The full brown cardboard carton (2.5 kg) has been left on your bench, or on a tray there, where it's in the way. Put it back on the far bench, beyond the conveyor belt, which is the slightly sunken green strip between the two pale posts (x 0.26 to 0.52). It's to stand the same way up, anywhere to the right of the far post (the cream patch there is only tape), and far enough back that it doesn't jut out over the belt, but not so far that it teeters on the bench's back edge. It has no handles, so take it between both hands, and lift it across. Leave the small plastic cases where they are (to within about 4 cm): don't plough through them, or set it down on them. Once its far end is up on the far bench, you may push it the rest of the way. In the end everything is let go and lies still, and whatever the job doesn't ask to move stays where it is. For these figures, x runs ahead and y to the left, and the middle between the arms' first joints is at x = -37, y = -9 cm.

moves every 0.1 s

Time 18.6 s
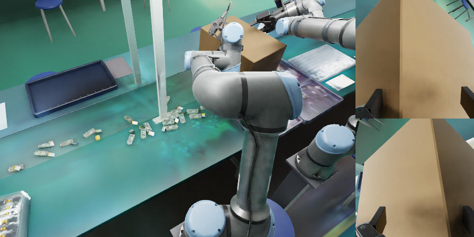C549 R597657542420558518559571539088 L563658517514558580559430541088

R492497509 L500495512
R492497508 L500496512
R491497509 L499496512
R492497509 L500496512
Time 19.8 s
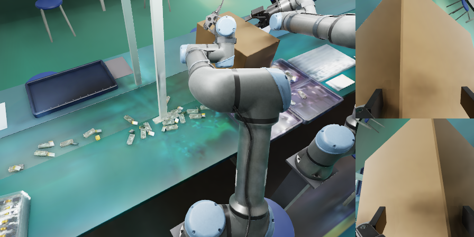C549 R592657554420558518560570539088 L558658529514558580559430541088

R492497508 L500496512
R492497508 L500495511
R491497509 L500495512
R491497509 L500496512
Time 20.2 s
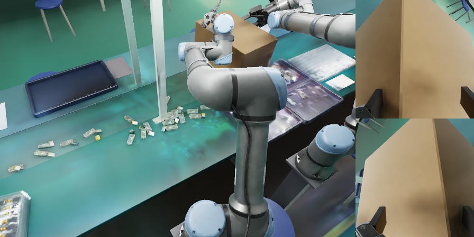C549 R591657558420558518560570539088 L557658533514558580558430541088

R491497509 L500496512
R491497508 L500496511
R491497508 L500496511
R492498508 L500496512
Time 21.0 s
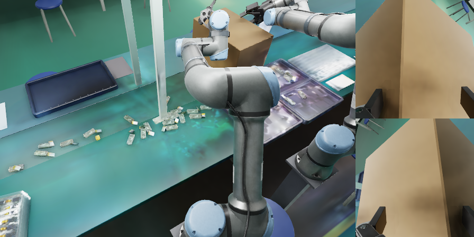C549 R588658566420558518560570539088 L553659542514558580558430541088

R491497509 L501496512
R491497508 L500495511
R491497508 L501495511
R491497508 L500496511
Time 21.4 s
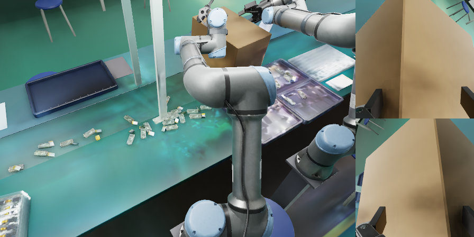C549 R586658569420558518560571539088 L552658546514558580558430541088

R491497508 L501496512
R491497508 L500496512
R491497508 L501496512
R490497508 L501496511
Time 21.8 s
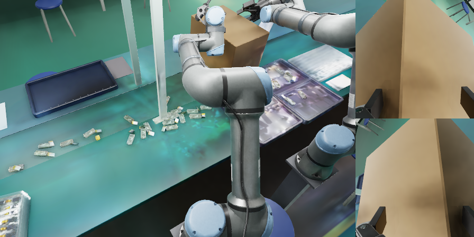C549 R585658573420558518560571539088 L550659550513558580558430541088

R490497508 L501496511
R490497508 L501496511
R491497508 L501496512
R491497508 L501496512
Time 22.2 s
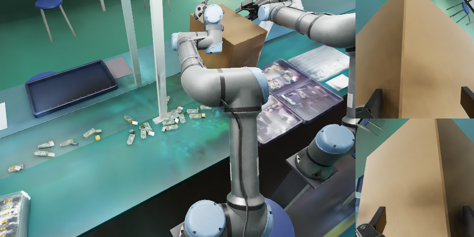C549 R584658577420558518560571539088 L548659554513558580558430541088

R490497508 L501496512
R490497508 L501496511
R490497508 L501496511
R490497508 L501495511
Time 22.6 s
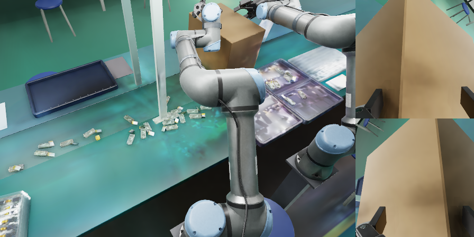C549 R582658581420558518560571538088 L547659558513558580558430541088

R490497508 L501495512
R490497508 L501496512
R491497508 L502496512
R490497508 L502496511
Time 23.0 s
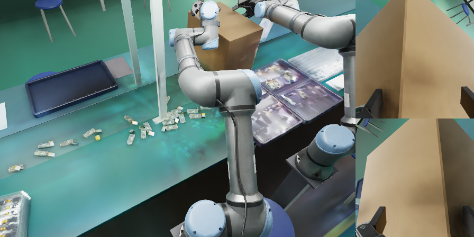C549 R581658585420558518560571538088 L545659563513558580558430541088

R490497508 L502496511
R490497508 L502496511
R490497508 L502496511
R490497508 L502496511
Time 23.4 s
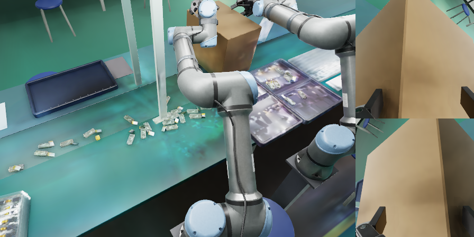C549 R579658589420558518560571538088 L543659567513558580558430541088

R490497508 L501496511
R490497508 L501496511
R490497507 L501496511
R490497507 L502496511
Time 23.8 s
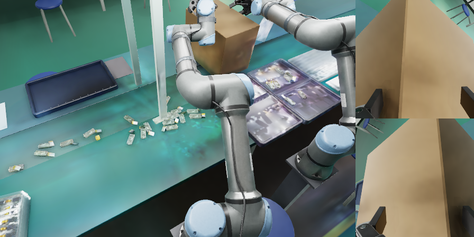C549 R578658592420558518560571538088 L542659571513558580558430541088

R490497507 L502496511
R491497506 L503497509
R491497504 L504497507
R492497501 L505496504
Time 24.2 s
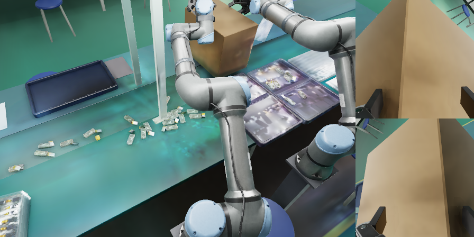C549 R577658595420558518560571538088 L541659574513558580558430541088

R492496500 L505496503
R493497498 L506496501
R493497498 L506496501
R494497497 L506496500
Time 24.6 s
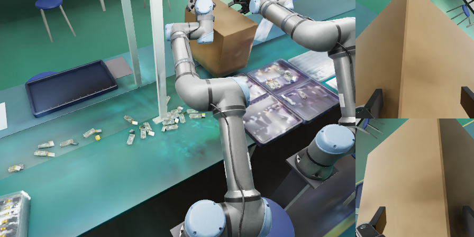C549 R577658596420558518560571538088 L540659574513558580558430541088

R494497497 L506496500
R494497497 L507496500
R494497497 L507496500
R494497497 L507496500
R494496497 L507495500
R494496497 L507495499
R493497497 L507496499
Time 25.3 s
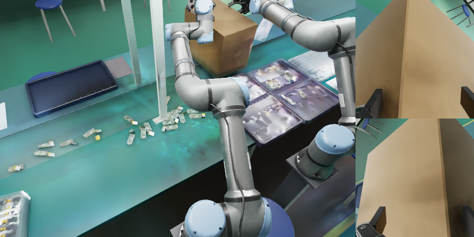C549 R577658596420558518560571538088 L540659575513558580558430541088

R493496497 L507496499
R494496497 L506492500
R494496497 L506491500
R494496497 L507491500
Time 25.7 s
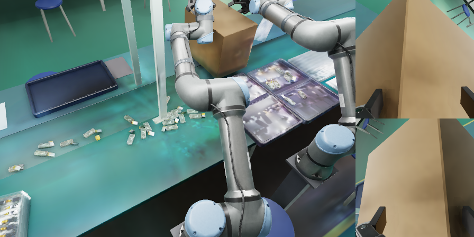C549 R577658596420558518560571538088 L540659575513558580558430541088

R494497497 L507494499
R494497497 L507495500
R494496497 L507495500
R494496497 L507493500
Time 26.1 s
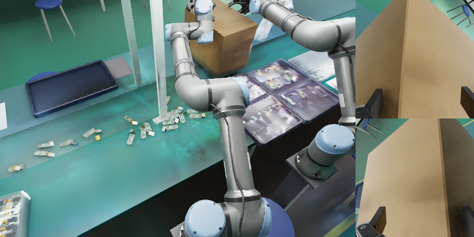C549 R577658596420558518560571538088 L540659575513558580558430541088

R494496497 L507495499
R494496497 L507495499
R494497497 L507496499
R494497498 L506493499
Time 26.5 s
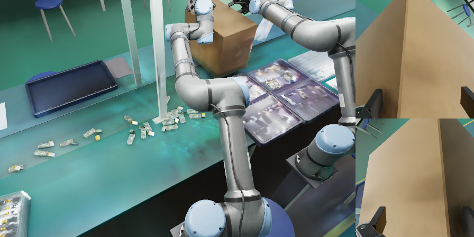C549 R577658596420558518560571538088 L540660575514559580558430541088

R494498498 L506494499
R494500498 L506494499
R495501497 L506495500
R495502497 L506496500
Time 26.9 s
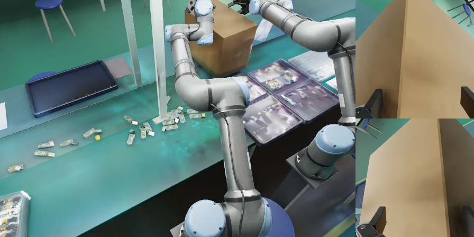C549 R576659596420558518560571538088 L540661575514559580558430541088

R495502497 L506496500
R495502498 L506498499
R495503498 L506499499
R495502498 L506498499
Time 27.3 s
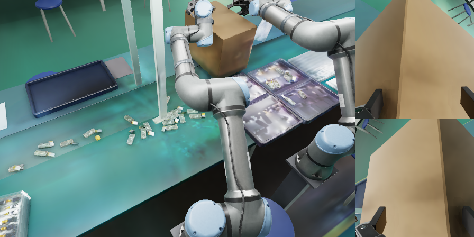C549 R576661596420558517560571538088 L540663574514559580558430541088

R495502497 L506495500
R495503497 L506496500
R495503497 L506496500
R495501498 L506498499
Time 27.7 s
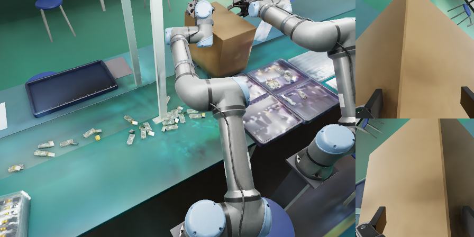C549 R576662596420558518560571538088 L540664575514558580558430541088

R495502498 L506499499
R495502498 L506498499
R495503498 L506495500
R495503498 L506496500
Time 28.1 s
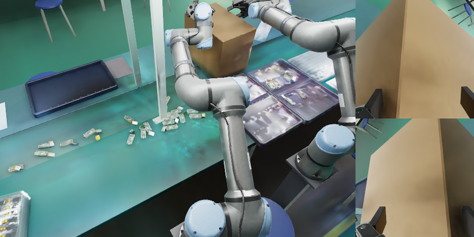C549 R576664596420558518559571539088 L540666575514559580558430541088

R495503498 L506496500
R495503497 L506498499
R495503497 L506498499
R495503498 L506498499
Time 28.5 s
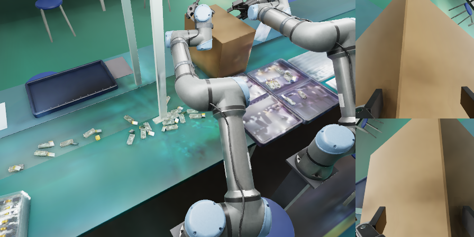C549 R576666596420558517559571538088 L540668574514559580558430541088

R495502498 L506496500
R495503498 L506496500
R495502498 L506497500
R495502498 L506498500
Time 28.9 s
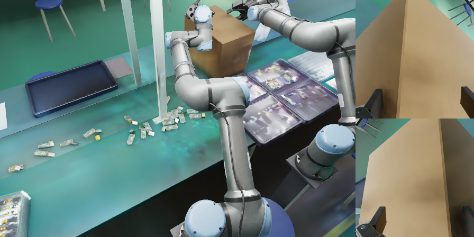C549 R576668596420558517560571539088 L540669575514558580558430541088

R495502498 L506499500
R495502497 L506499500
R495502497 L506500500
R495502497 L506500500
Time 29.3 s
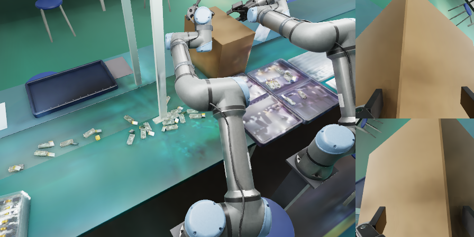C549 R576669596420558518559570539088 L540670575514558580558430541088

R495501498 L506500500
R495501498 L506501499
R495502497 L506502499
R495503497 L506504499
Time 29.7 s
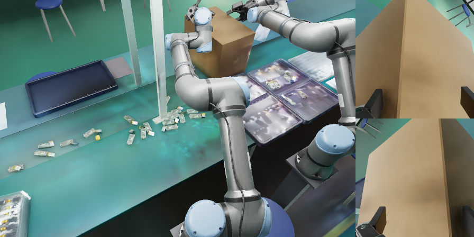C549 R577669596420557518559570539088 L540670574514557581558429540088

R495504497 L506505499
R495505497 L505506499
R495505497 L505506499
R496505497 L504506500
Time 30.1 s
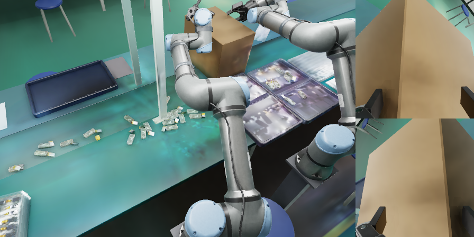C549 R577669596420557518559570540088 L540670574514557581559429540088

R497505498 L503506500
R497505498 L502506500
R498505499 L501506499
R499505499 L500506499
R500505500 L499505498
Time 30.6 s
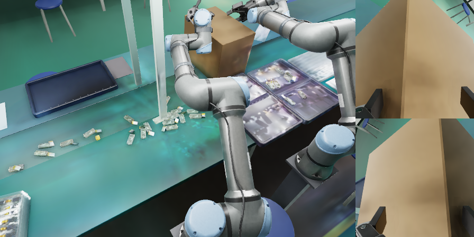C549 R577670596420557518559571539088 L541672574514557581559429540088

R502504501 L497501498
R503504502 L495500498
R505502503 L494497498
R503501502 L496497498
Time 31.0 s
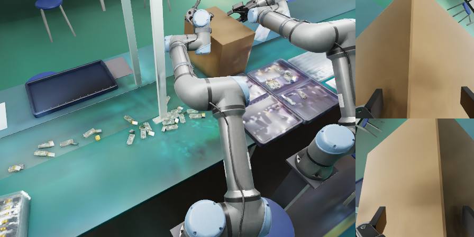C549 R578670596420557517559571539088 L539672574515558580559429540088

R502501501 L498497499
L499498500
L499498500
hold
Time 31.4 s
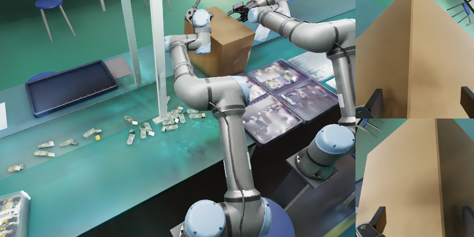C549 R578670597420557517559571539088 L539672573515557581559429540088

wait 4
R504497499 L501495496
R508494497 L502492492
R515490491 L507489483
R519485487 L512489477
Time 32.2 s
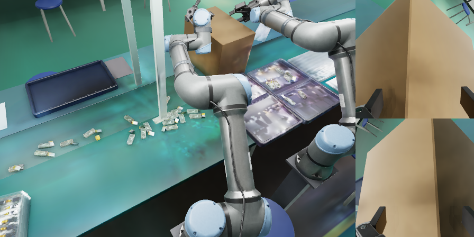C549 R581669595420557517559571539088 L540669569515557581559429540088

R524488476502500499500 L521492465500501502500
R525492468502500498500 L526496458500501503500
R529495455503500498500 L532498448500502504500
R533495450503500498500 L534498444501502504500
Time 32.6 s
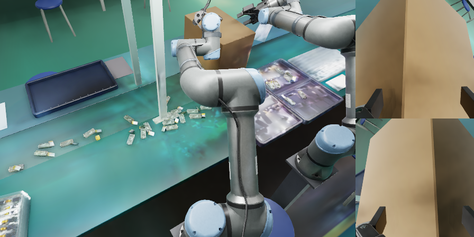C549 R591668582421559518560569540088 L550668553514558580562432539088

R536495445504500498500 L536498441501503504500
R537495445504500497500 L536498441501503504500
R537495444504500497500 L536499442500502504500
R537496445503500497500 L536501442500502504500
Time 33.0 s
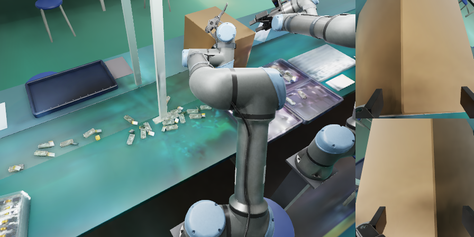C549 R605667562423561520562565543088 L563668532513558580566435536088

R532501449503500498500 L531509452500503505500
R527507454503500498500 L526515462500503505500
R518513465506500496460 L519522476501506510460
R512516475508499494460 L515524482501508514460
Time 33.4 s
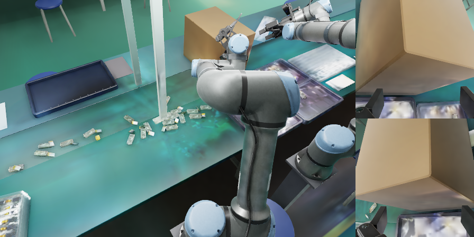C549 R614671546425562523565560546078 L571673519512559580574441532079

R505526482512499490460 L511533489501511518460
R502535483514499487460 L511543492500511520460
R496545486517500485460 L509550497501512521460
R492551490518499485460 L508551499501513521460
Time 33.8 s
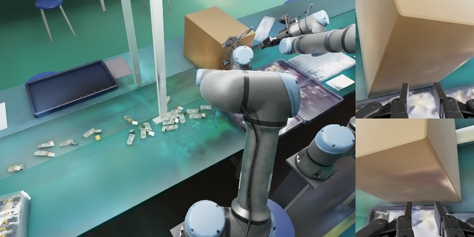C549 R614685540436569534573540556021 L575687516509560579590462519025

R489554492518499485472 L507553501501513521469
R490556493517499484488 L507553501500512521483
R491548495516500485500 L506548502500511521495
R492541498516500486500 L504541503500511520500
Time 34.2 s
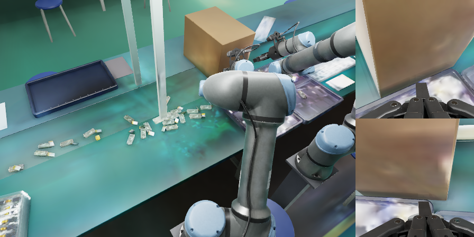C549 R611705538449571549577512562000 L577704517505562579599487504000

R493530501512500490500 L502531504501509515500
R493524503508499493500 L500525505501507511500
R493520506503499497500 L499523507500504505500
R492521508 L497525510500502503500
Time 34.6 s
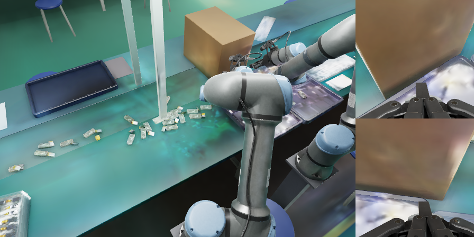C549 R609714539454570555577500564000 L577713519504561579600500496000

R491521511 L495526512
R490520512 L493525514
R490518514 L492523515
R490517516 L492522516
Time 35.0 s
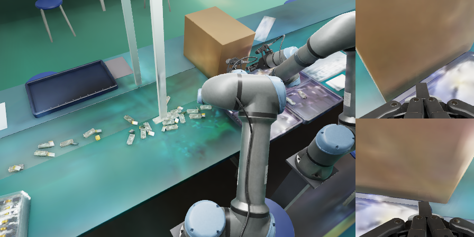C549 R605722544454570555577500564000 L574721524503561579600500496000

R491513515 L492518514
R493511512 L493515512
R496505506 L496509507
R498501503 L499505503
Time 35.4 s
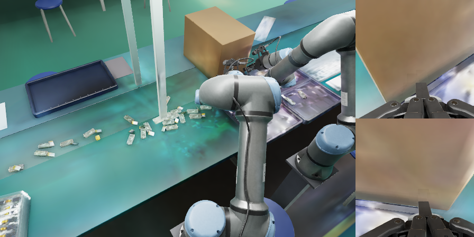C549 R603726547454570555577500564000 L572725527503561579600500496000

R499498501 L501502500
L501503500
R499498501 L500503500
L500503500
L500502500
hold
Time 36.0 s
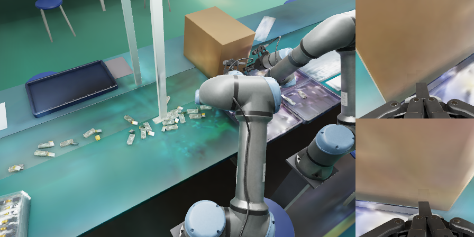C549 R603725547454570555577500564000 L572726527503561579600500496000

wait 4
L500500501
R499500501 L499500502
R499500502 L499500502
R499500503 L499500502
R499500502 L498499502
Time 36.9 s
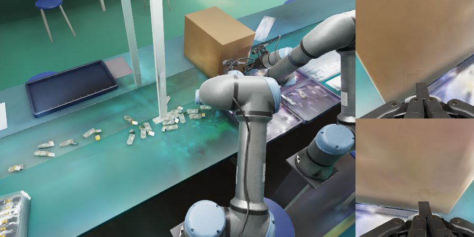C549 R602725548454569556577500564000 L572726528503561579600500496000

R499500502 L498498503
R499500502 L497498503
R498499503 L498497503
R498498503 L498497503
